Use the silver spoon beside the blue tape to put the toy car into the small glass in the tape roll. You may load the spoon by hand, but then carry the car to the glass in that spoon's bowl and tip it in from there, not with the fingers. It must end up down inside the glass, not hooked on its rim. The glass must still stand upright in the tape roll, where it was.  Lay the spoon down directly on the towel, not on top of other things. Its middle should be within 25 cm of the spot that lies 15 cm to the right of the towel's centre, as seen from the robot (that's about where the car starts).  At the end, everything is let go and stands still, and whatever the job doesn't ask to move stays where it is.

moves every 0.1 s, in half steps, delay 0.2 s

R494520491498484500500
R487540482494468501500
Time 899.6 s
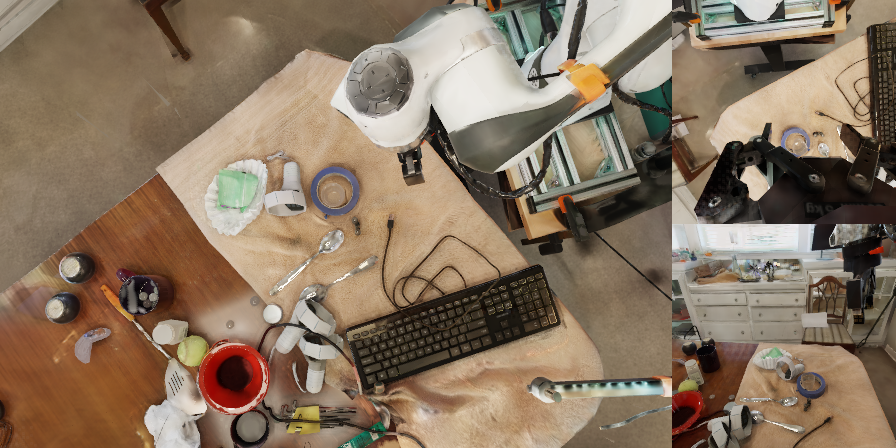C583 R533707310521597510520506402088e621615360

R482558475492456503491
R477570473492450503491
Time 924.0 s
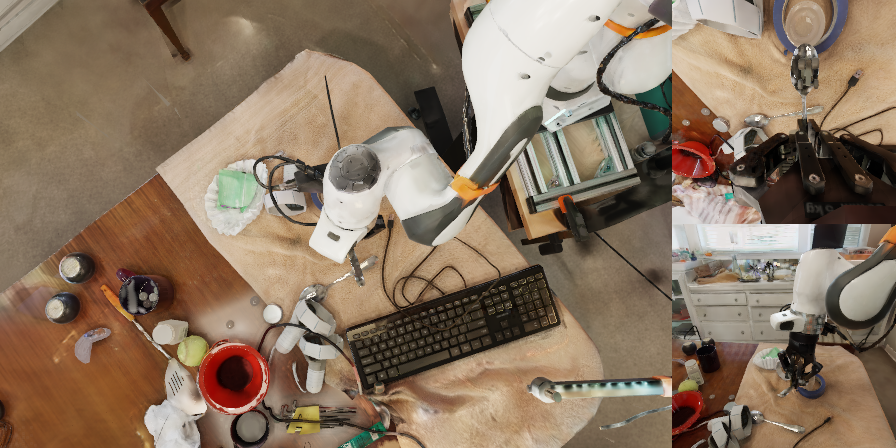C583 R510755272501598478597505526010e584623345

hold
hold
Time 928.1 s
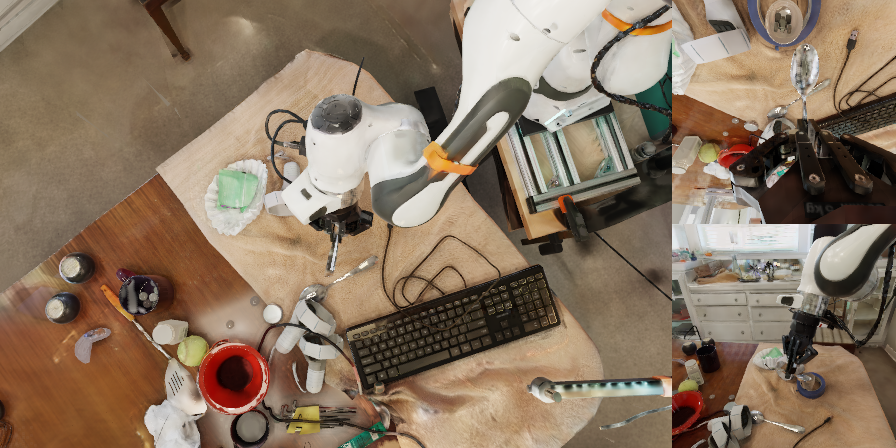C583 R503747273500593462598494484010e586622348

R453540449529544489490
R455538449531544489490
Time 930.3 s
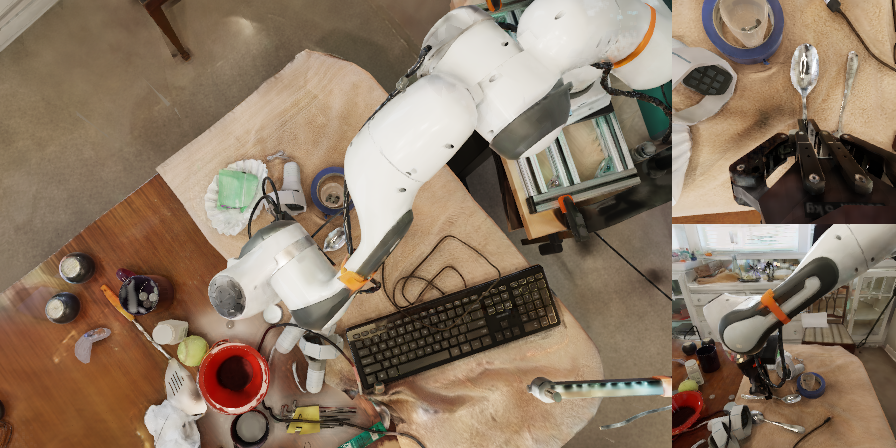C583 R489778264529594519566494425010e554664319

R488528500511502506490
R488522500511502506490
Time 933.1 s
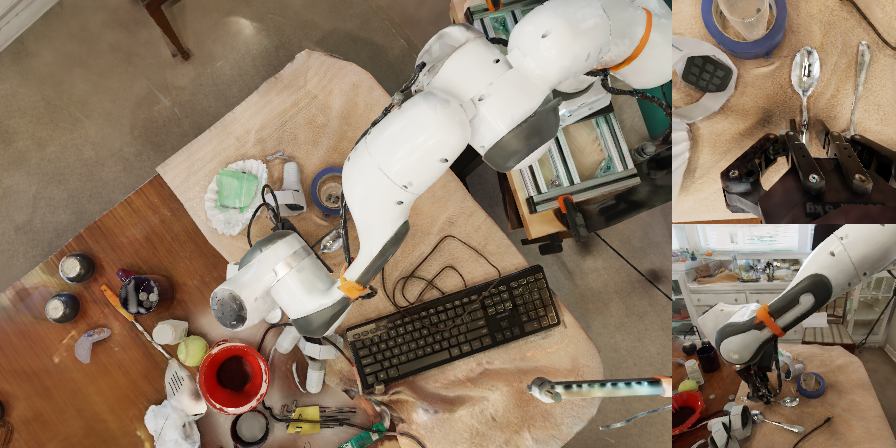C583 R488782264528593524566500425030e554670316

hold
hold
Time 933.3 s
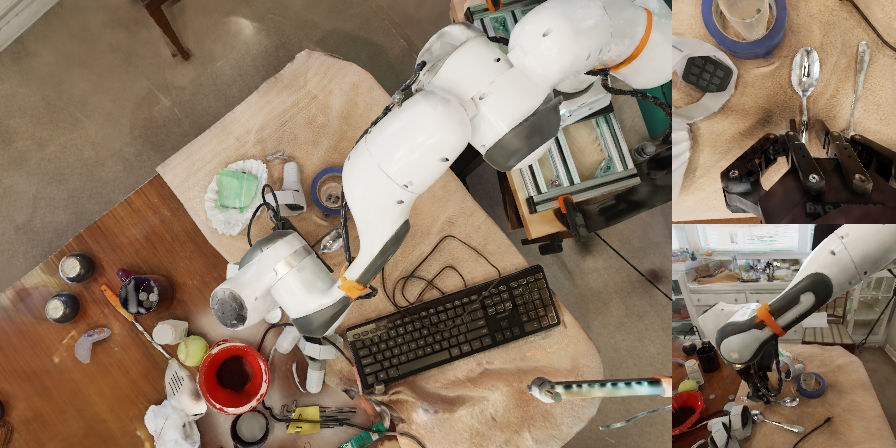C583 R488782264528593524566500425030e554670316

R500454498
R500406498
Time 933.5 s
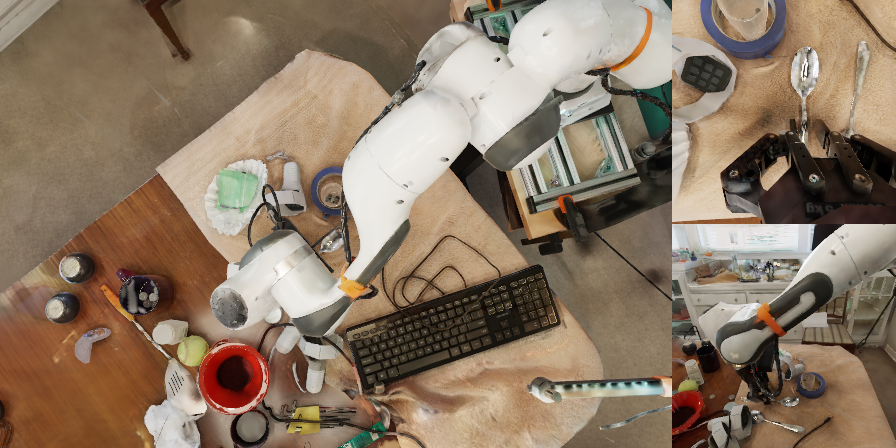C583 R488782264528593524566500425030e554669316

R500362500
R507336505
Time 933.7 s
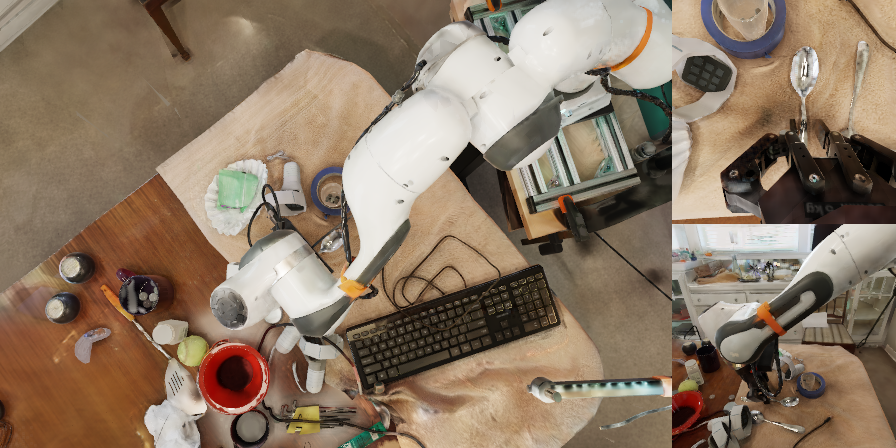C583 R487780263527593523566500425030e554668317

R509376507
R512428508
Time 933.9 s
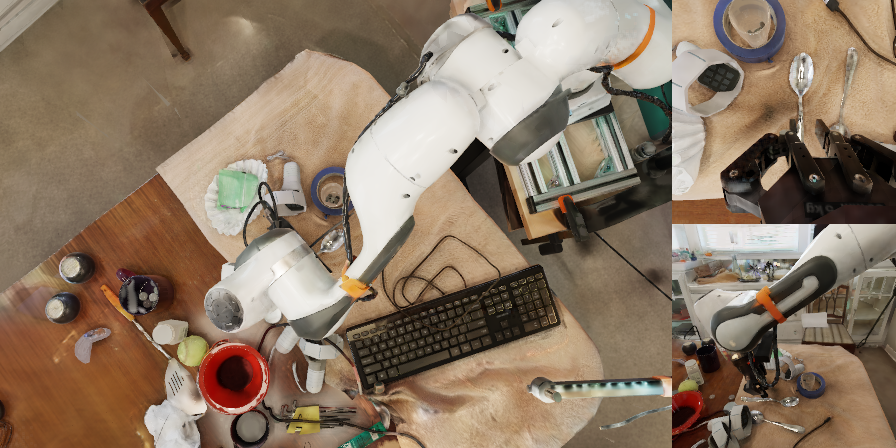C583 R486767263526594523566500425030e556663318

R513478508
R513506508503500493500
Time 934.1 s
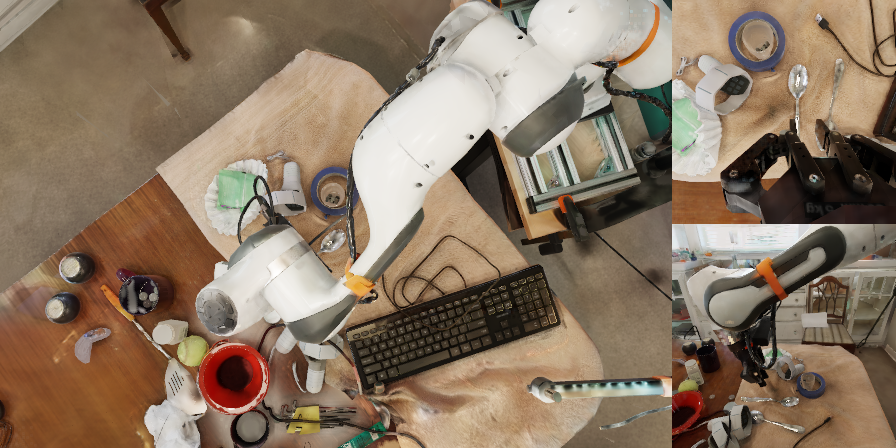C583 R486759262525594522566500425030e557660319

R511512506503500493500
R507508503
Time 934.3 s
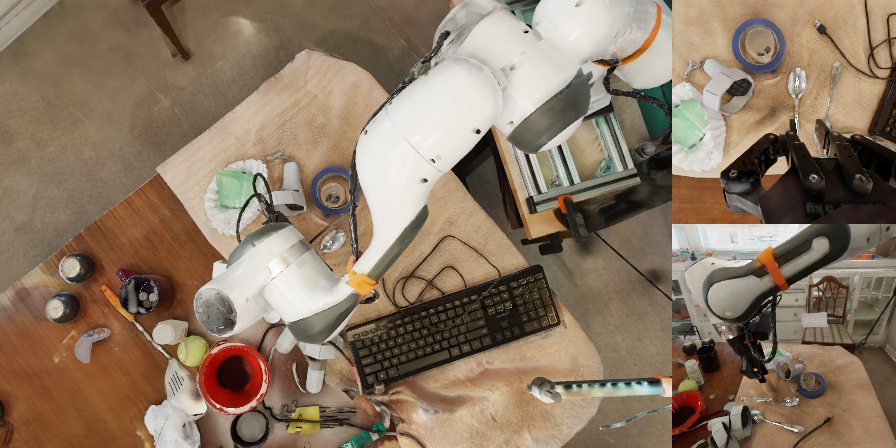C583 R487757263525594523566500425030e558658320

R504504499
hold
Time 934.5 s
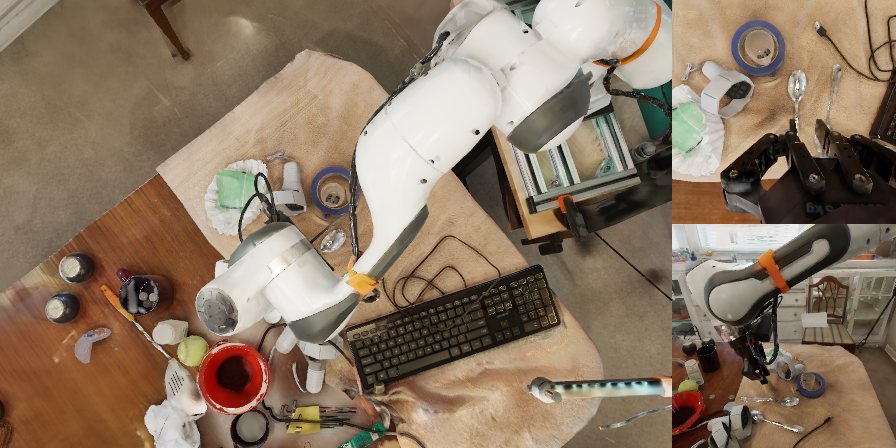C583 R487758264526594523566500425030e558658320

R497500496
R495500495
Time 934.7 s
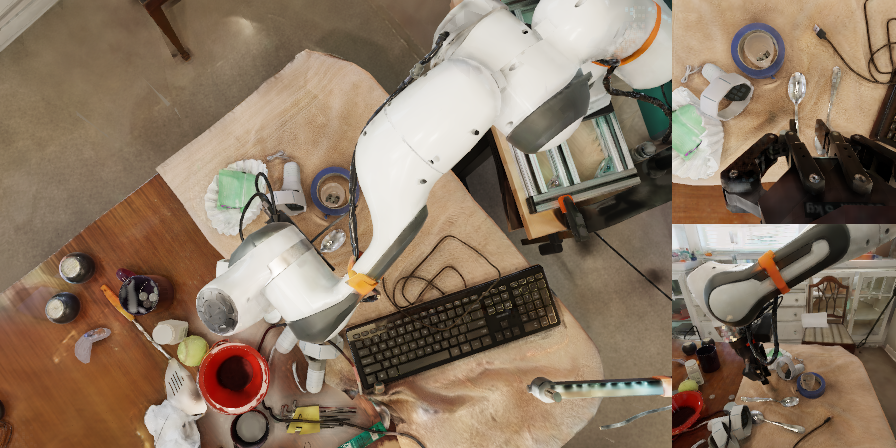C583 R488758264527593524566500425030e558658320

R493500495
R495500497
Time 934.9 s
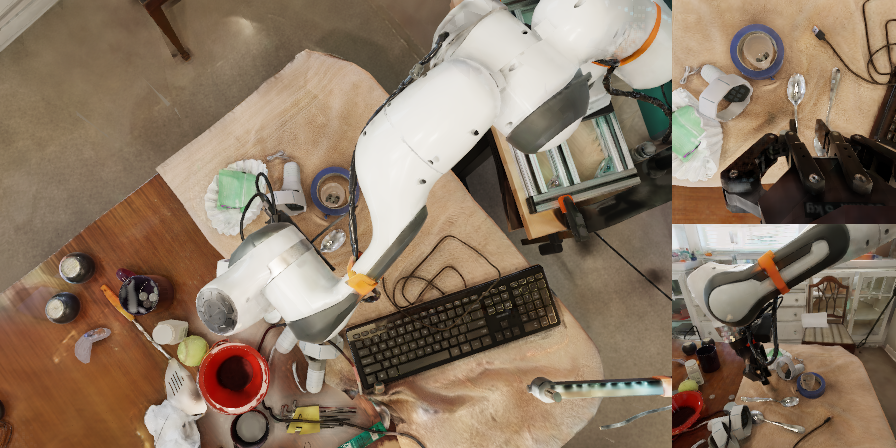C583 R488758264528593524566500424030e557658319

R495500497
hold
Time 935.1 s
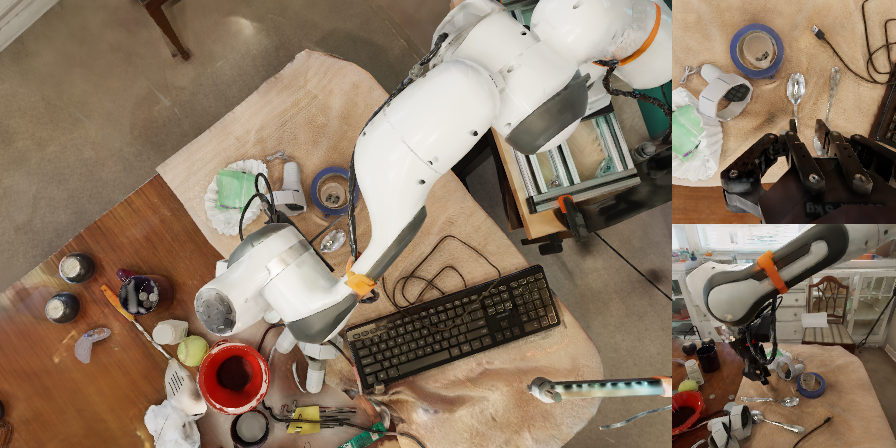C583 R488758264528593524565500424030e557659319

hold
hold
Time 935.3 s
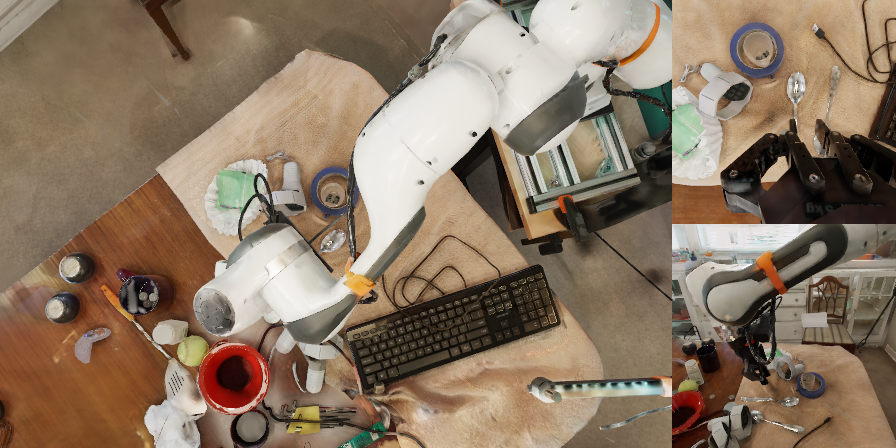C583 R488758263528593524566500424030e557659319

hold
hold
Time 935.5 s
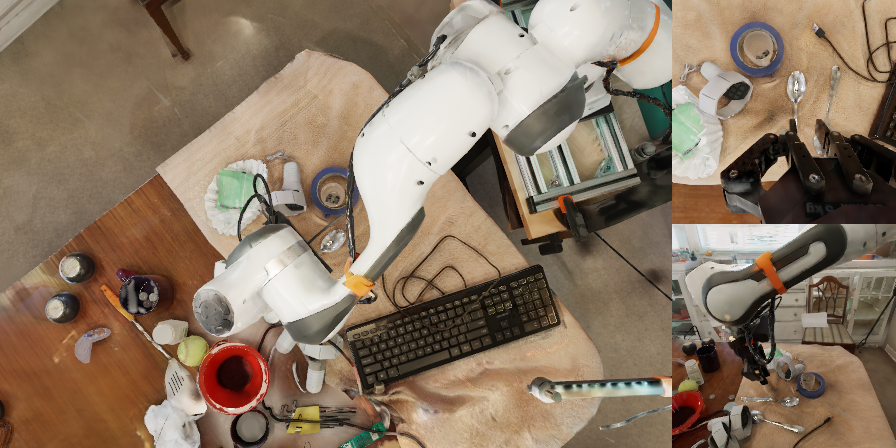C583 R488758263528593524566499425030e557660319

hold
hold
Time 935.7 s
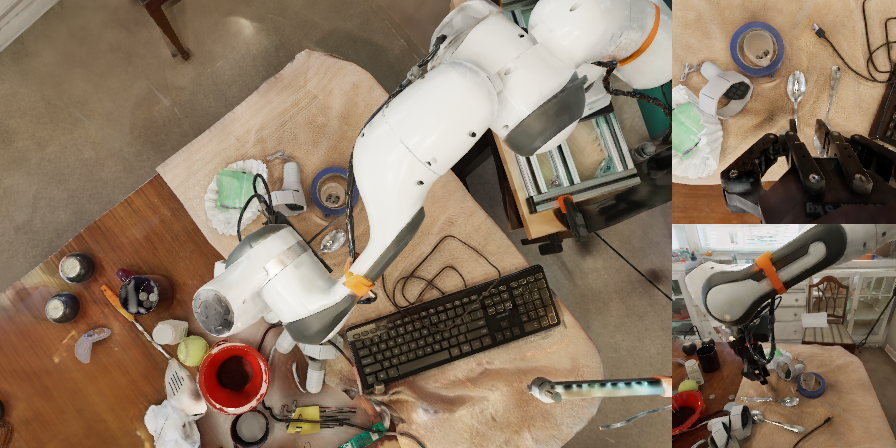C583 R487758263528593524566499425030e557660319

hold
hold
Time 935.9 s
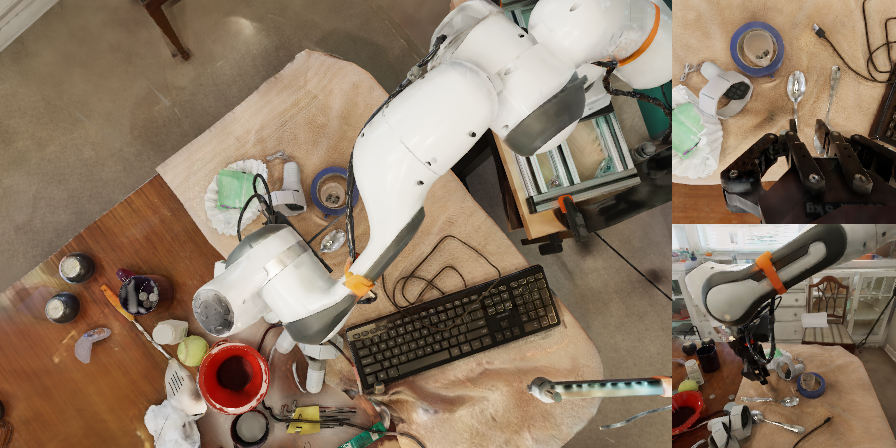C583 R487758263528593524566499425030e557660319

hold
hold
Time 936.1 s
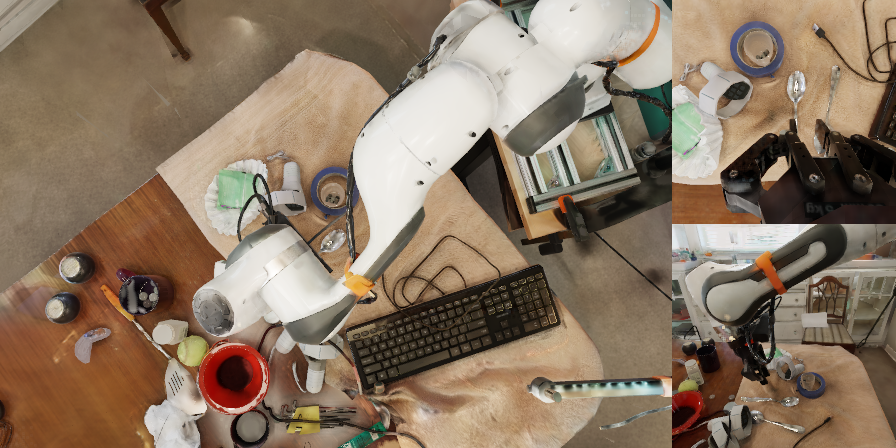C583 R487758263528593524566499425030e557660319

hold
hold
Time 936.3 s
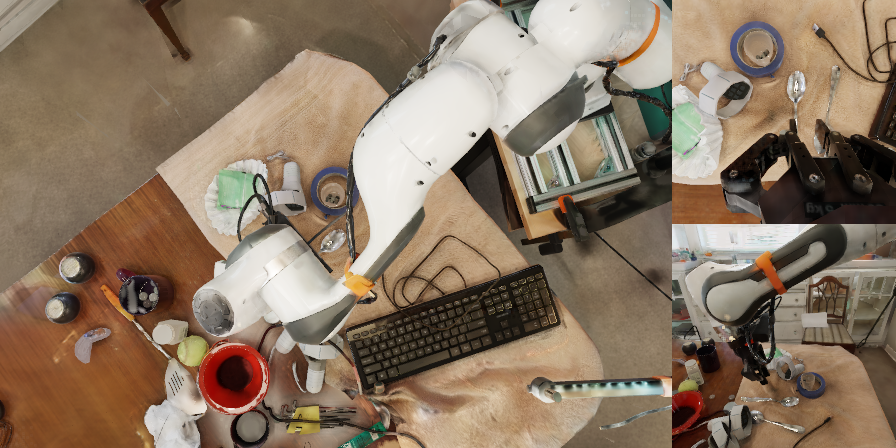C583 R487758263528593524566499425030e557660319

hold
hold
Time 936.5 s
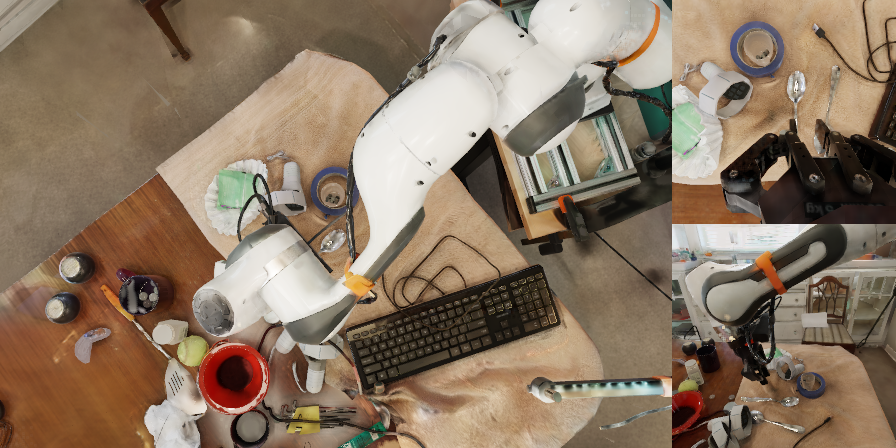C583 R487758263528593524566499425030e557660319

done
